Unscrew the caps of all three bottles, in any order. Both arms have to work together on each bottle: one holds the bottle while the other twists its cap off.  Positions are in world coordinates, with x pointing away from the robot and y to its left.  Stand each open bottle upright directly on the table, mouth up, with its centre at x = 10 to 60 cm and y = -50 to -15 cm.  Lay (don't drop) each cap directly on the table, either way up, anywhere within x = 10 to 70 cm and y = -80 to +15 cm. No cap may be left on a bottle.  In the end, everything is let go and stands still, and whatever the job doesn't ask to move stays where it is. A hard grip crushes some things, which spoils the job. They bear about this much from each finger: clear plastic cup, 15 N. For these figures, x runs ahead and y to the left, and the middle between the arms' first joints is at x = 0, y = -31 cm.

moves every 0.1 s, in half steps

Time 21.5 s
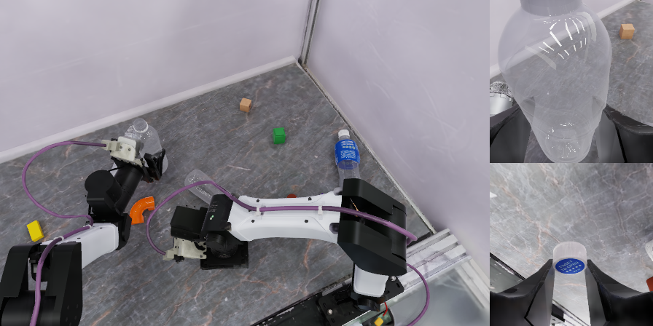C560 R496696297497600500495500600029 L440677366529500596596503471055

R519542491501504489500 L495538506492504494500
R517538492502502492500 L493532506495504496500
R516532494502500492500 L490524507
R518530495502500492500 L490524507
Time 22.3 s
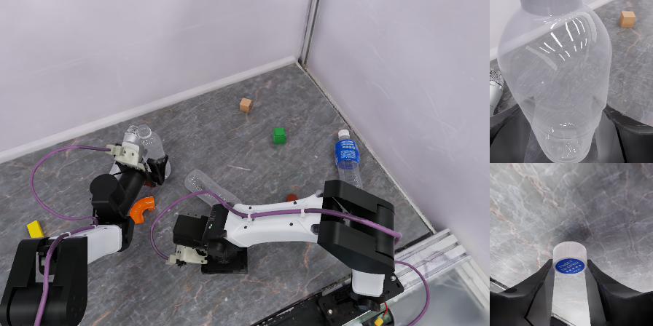C560 R495704297497600500497500600029 L440684366530503595595501470055

R524524496500498491500 L490522507
R524520496500498491500 L490520507
R521514497500498491500 L490514507
R519508498500498491500 L490514507
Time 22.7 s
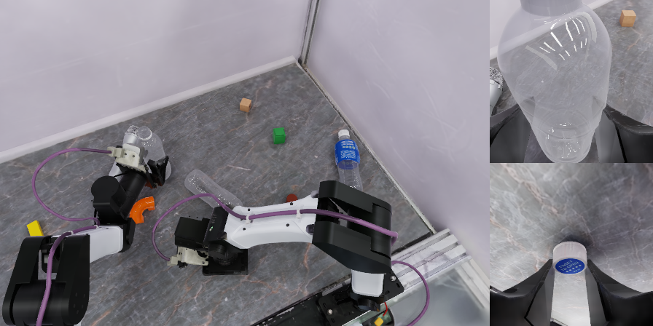C560 R496707297497600500497500600029 L440685366530502595595502470055

R521504497500498491500 L490514507
R523504498501498489500 L491514505
R523502498501498489500 L491514505
R523502498501498489500 L491514505
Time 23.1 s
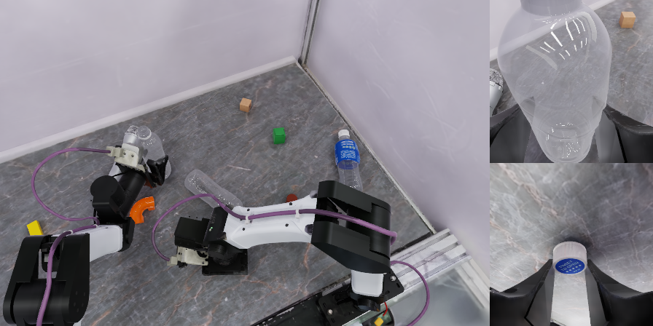C560 R496707297497600500497500600029 L440685367531501595595501469055

R521502497500498491500 L493514501
R521502497500498491500 L496514500
R517500497501498494500 L497514496
R510500498 L499514497
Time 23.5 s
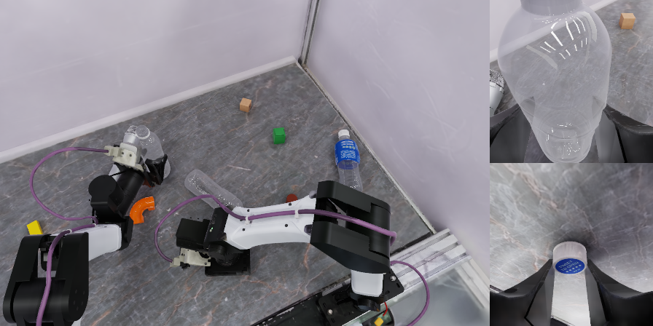C560 R498707297501600500496500600029 L439685367532500595595501468055

R505498498 L499514497
L499512497
L499514497
R497498501 L499512497
R496498500 L499512497
R496498500 L499512497
L499512497
L499512497
L499512497
L499512497
L499512497
L499512497
L499510497
L499510497
L499510497
R497504501 L499510497
R497510501 L499510497
R497514501 L499510497
R499514502 L499510497
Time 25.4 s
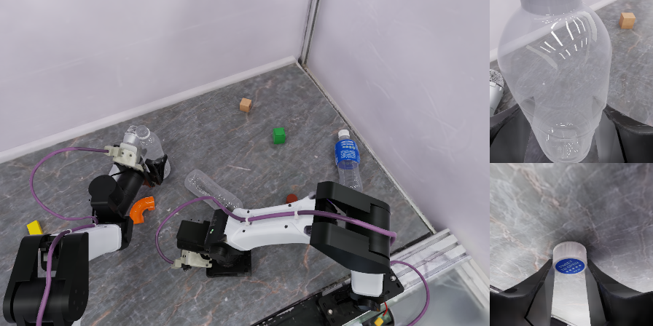C560 R499708296501600500496500600029 L439685367532500595595501468055

R499512502 L499510497
R499512502 L499510497
R499512502 L499510497
R499512502 L501508498
R499512502 L501508498
R499512502 L499506497
R499510502 L501506498
R499502502 L501506498498500499514
R500496500 L501506498498500499513
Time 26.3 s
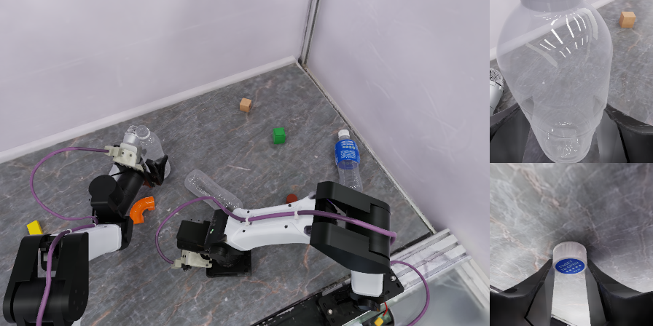C560 R499708296501600500496500600029 L439687367532503595595500468063

R499496502500500500518 L501506498500500500528
R499496502500500500518 L503476504511500501518
R499496502500500500514 L505434513523500502513
L503418517528500502500
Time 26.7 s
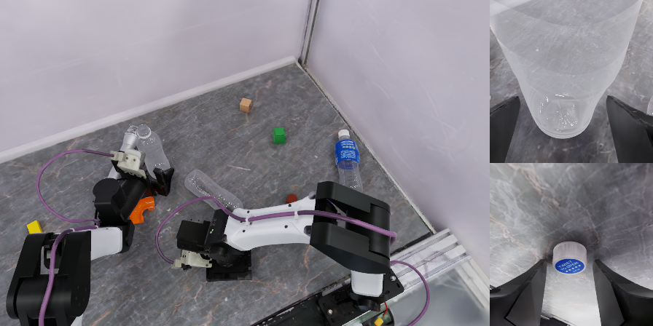C560 R499708296501600500496500600046 L439697364531513594595496469085

R500496500 L503420517528500502500
R500496500 L503422517526500501500
L504428515524500500500
R499482502 L495428496517500501500
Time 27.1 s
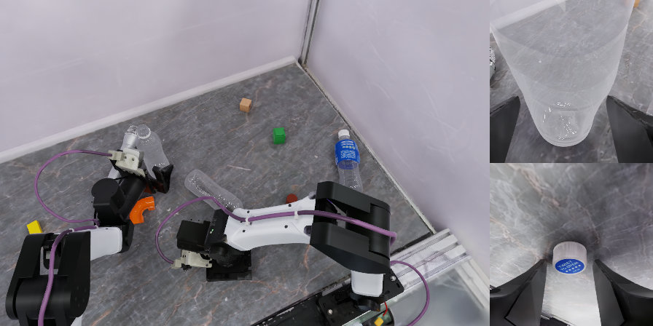C560 R499708296501600500496500600046 L439692365531507595595498469085

R497470501 L488432474510500502500
R500442504500502500500 L479444446498500504500
R498416510501506503500 L474464424489502504500
R495424511500506504500 L475498440485500504500
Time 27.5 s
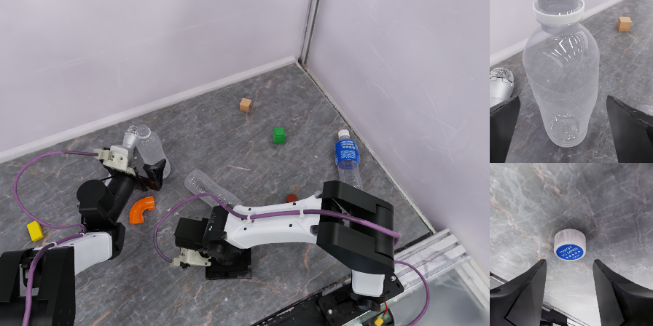C560 R498702296501600500496500600046 L436677360530501595595501470085

R510430527503516504510 L478516439480502504500
R531444543505526498510 L484528435476504504500
R547456564506538496517 L489542433474506503495
R550460577510546498510 L490532447479506501495
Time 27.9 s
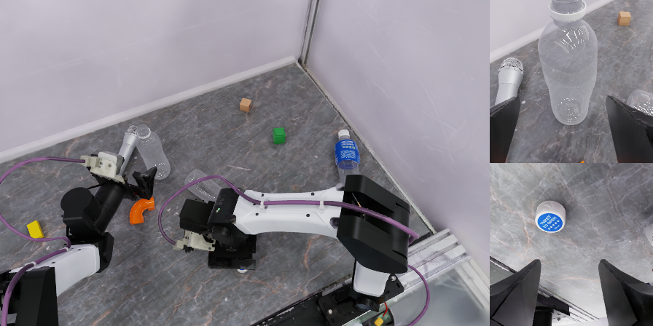C560 R502696303502600502506498600061 L433673352529504596596502471082

R537468562510540502507 L496532467484506501493
R540474561511540501511 L500546476482506500492
R546480561511542501510 L503552479482504500493
R542486551509538500508 L502548481483504499500
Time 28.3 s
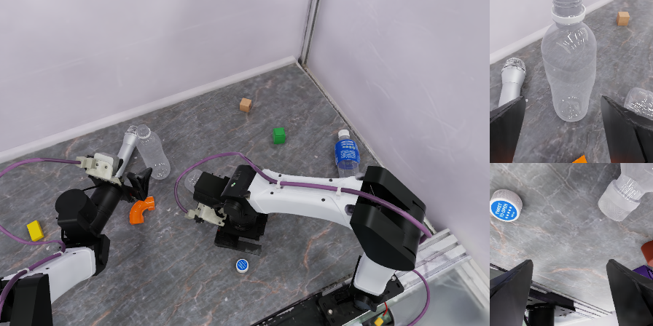C560 R507692313501600506524494597074 L432673350529505595595502470073

R552486560510542498511 L502546481485504499495
R556488559510542498510 L501542483487504500495
R551488552508538497507 L502538486487504499500
R558488560510540498500 L502526492491502500500
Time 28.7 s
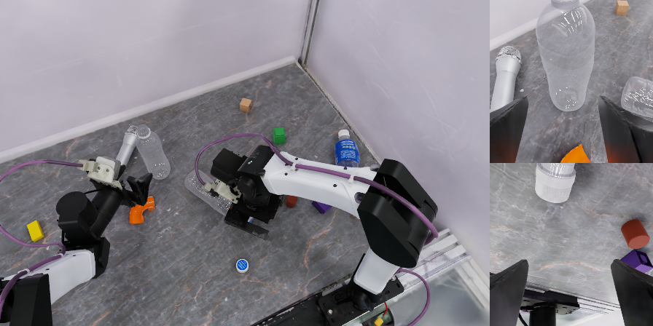C560 R514691322503599510541490591084 L433676349531510595595501469069

R556486564512540499500 L500514496
R553486560510538498500 L501510498
R557484567512540499500 L501504498
R554484569513540501500
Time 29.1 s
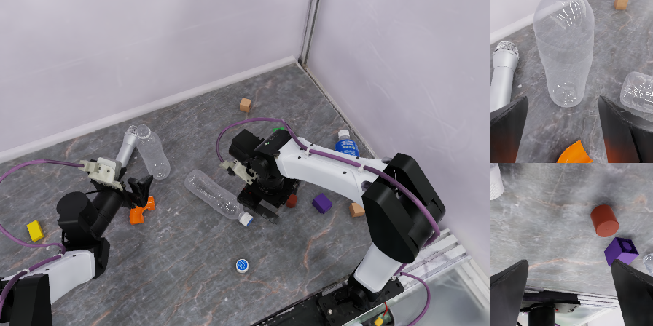C560 R523690331506599512556487582084 L433678348531511594595500469069

R549482569514538502500 L498502499
R550480577516540503500 L498500499
R548476582518540504500
R541476581520538505500
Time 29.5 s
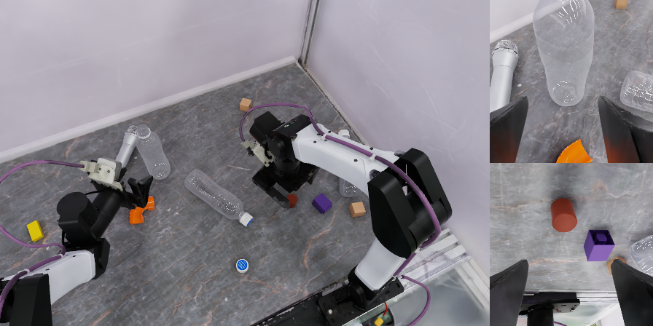C560 R531689338509599513568484572084 L433678348531512594595500469069

R544480585520540505500
R547486584518540504500
R545488579516538503500
R549492580517540501500 L500498500
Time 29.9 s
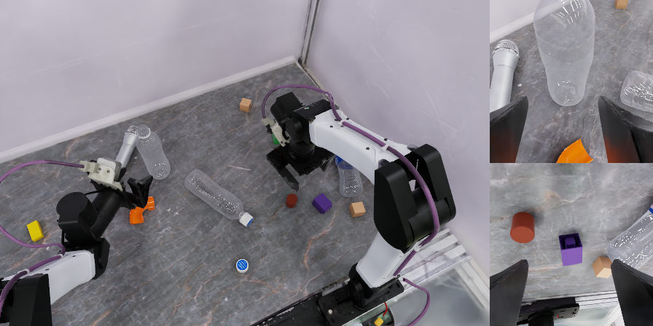C560 R539687349510598519580481557084 L432678348531512594595500469069

R552492582519542502500
R547494575517538501500
R550492581519540502500
R554492583519542502500
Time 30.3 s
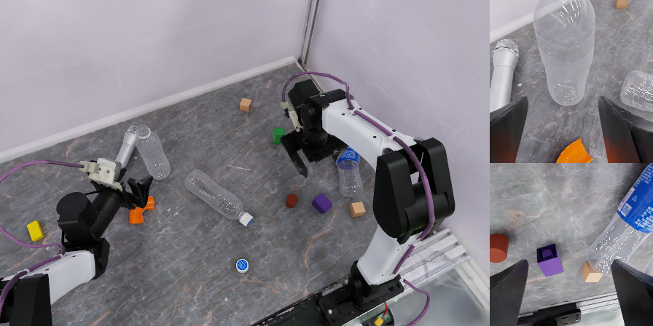C560 R547686357513597522588479542084 L432678348531512594595500469069

R549492578518538504500 L502498501
R555492581521540503500
R553492580521540503500 L502498501500500500500
R551490579521538503500
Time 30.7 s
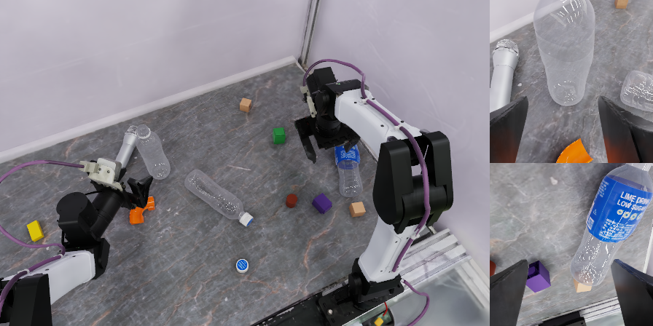C560 R556685367516595525595478524084 L432678348531512594595500469069

R538492564516530503500
R534494556514526502500
R530496549514524502500
R530496549513522501500
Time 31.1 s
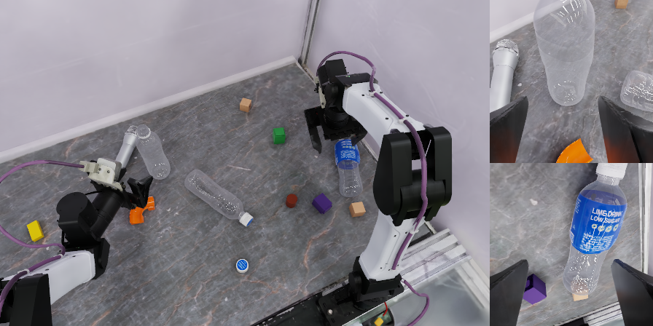C560 R561685373517595527597478514084 L432678348531512594595500469069

R531496548513522500500
R527494546513520500500
R522494541513518500500
R521494541513518501500
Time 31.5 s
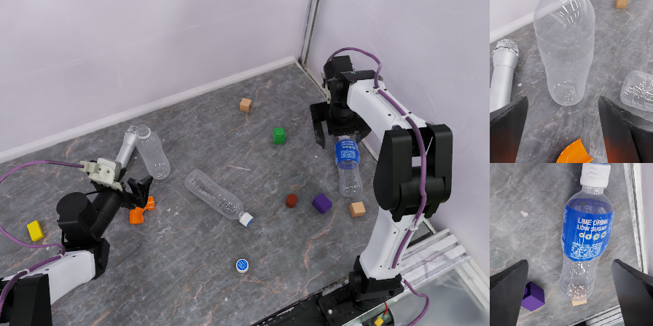C560 R564684376519594528597478508084 L432678348531512594595500469069

R523496540513518501500
R523496540511518501500
R521498536511516501500
R515496534509512500500
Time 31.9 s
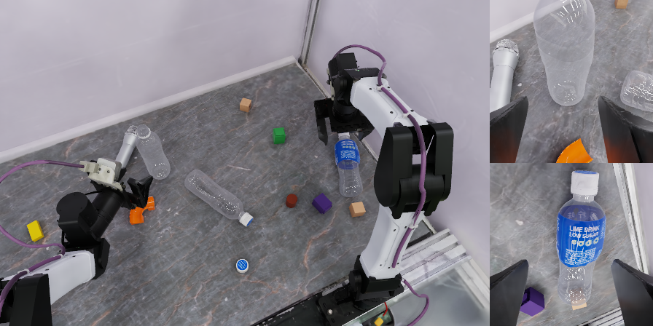C560 R566684378520594529598479503084 L432678348531512594595500469069

R511496527509510500500
R510496527509510500500
R509498524509510500500
R509498524509510500500
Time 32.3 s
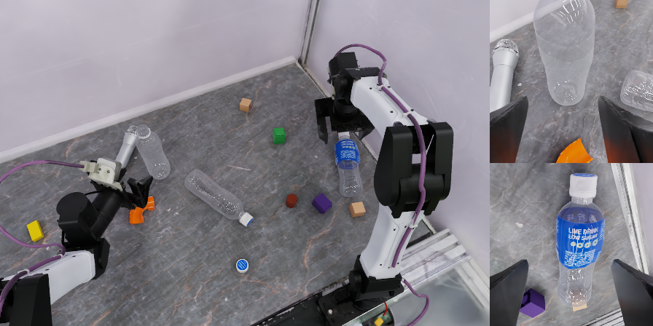C560 R566684379520593530598479502084 L432678348531512594595500469069

R509498522507508499500
R508498517505506498500
R505498509
hold
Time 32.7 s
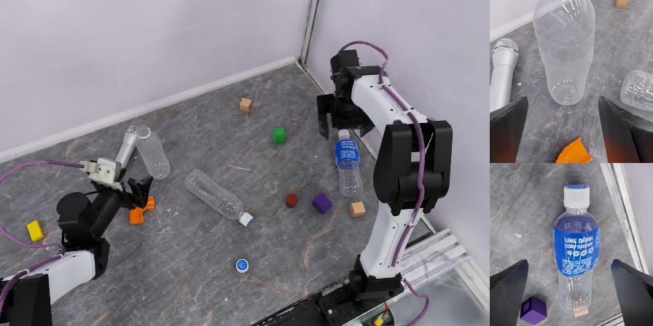C560 R568684381522592532598478498084 L432678348531512594595500469069

hold
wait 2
R510526489491500500500
R522552482484502501500
R525558479481504502500
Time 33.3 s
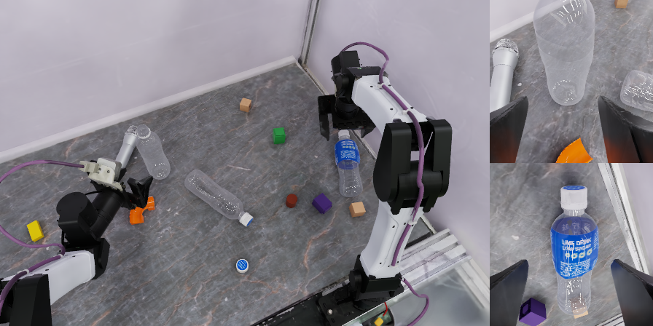C560 R569686381522593530597478496084 L432678348531512594595500469069

R524572472477504502500
R513574467477502502500
R505568467479498503500
R502564468479498503500
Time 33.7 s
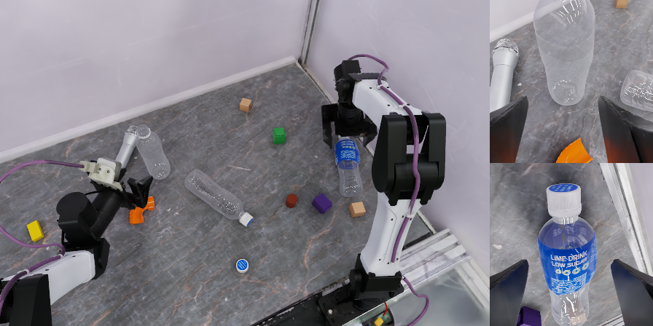C560 R572695379524595522597477495084 L432678348531512594595500469069

R503556470480500504500
R502548472482500505500
R500544471484500506500
R498536472487498505500
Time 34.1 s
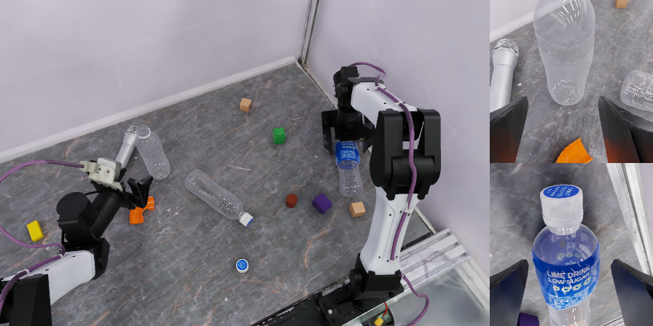C560 R574699378524596517597476495084 L432678348531512594595500469069

R498534472487498505500
R496534471487498505500
R498538471484498506500
R498538471484500506500
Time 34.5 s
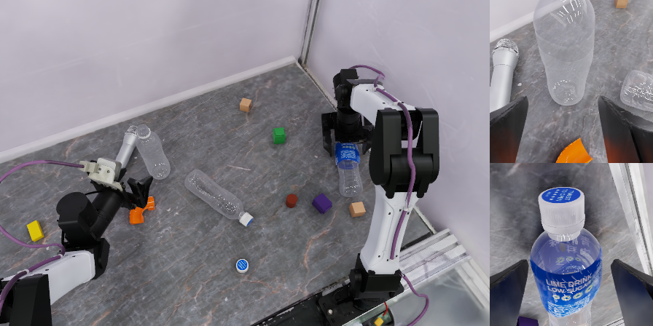C560 R574701378524596515597476495084 L432678348531512594595500469069

R497532470487498505494
R495524473489498506494
R492518474491498505489
R493516477491498505489
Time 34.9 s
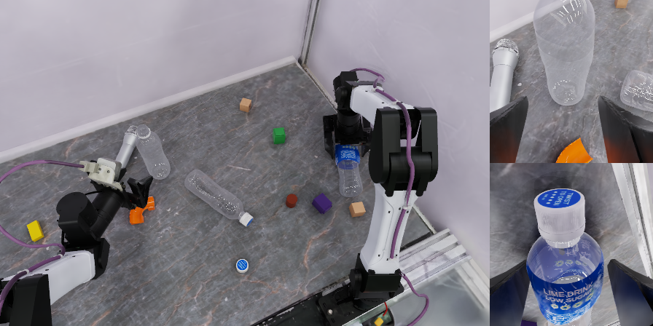C560 R575704377524596513597476495074 L432678348531512594595500469069

R494516475491498505489
R492516474491498505489
R493512477491498505489
R494506484494498504489
